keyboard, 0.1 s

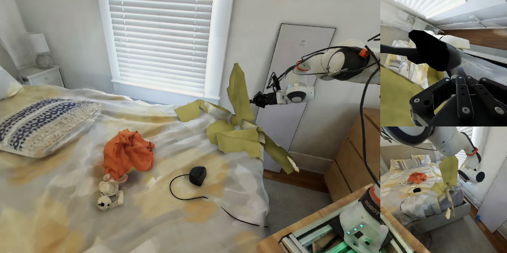R 395 556 1130, -82 38 43, 50 84 21, 0. Camera 712, 2 56 83, 100 -4 0

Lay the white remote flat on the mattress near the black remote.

> a9 r5 s8
